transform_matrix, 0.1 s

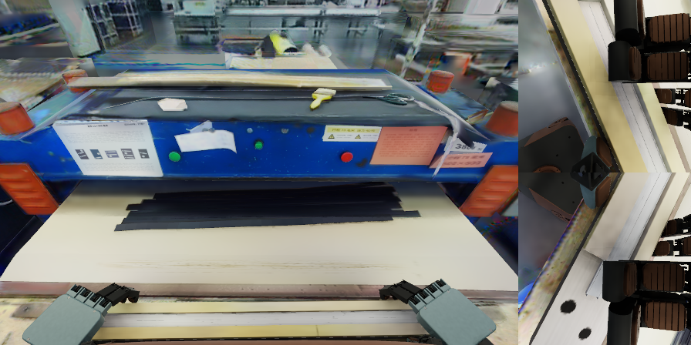R 285 -356 26, 5 0 -100, -100 -2 -5, 78, tips -75 -63 116, -99 -160 117, -68 -159 116, -14 -81 61, 5 -92 53. L 281 341 27, 5 0 -100, 100 0 5, 80, tips -77 65 114, -93 162 114, -63 161 113, -12 82 61, 8 92 53. Base. Camera 53 0 678, 78 -1 -63, 0 -100 0
right matrix: 0.019 -0.999 0.051 0.285 -1.000 -0.019 -0.001 -0.356 0.002 -0.051 -0.999 0.026; gripper: 0.078; thumb: -0.075 -0.063 0.116; index: -0.099 -0.160 0.117; middle: -0.068 -0.159 0.116; ring: -0.014 -0.081 0.061; little: 0.005 -0.092 0.053
left matrix: -0.001 0.999 0.053 0.281 1.000 0.001 0.001 0.341 0.001 0.053 -0.999 0.027; gripper: 0.080; thumb: -0.077 0.065 0.114; index: -0.093 0.162 0.114; middle: -0.063 0.161 0.113; ring: -0.012 0.082 0.061; little: 0.008 0.092 0.053
base: 0.000 0.000 0.000

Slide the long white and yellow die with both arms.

right matrix: 0.007 -0.999 0.054 0.273 -1.000 -0.007 -0.004 -0.356 0.004 -0.054 -0.999 0.025; gripper: 0.050; index: -0.099 -0.161 0.117; middle: -0.068 -0.160 0.116; ring: -0.014 -0.081 0.062
left matrix: 0.005 0.999 0.054 0.274 1.000 -0.005 0.001 0.341 0.001 0.054 -0.999 0.026; gripper: 0.050; thumb: -0.076 0.065 0.114
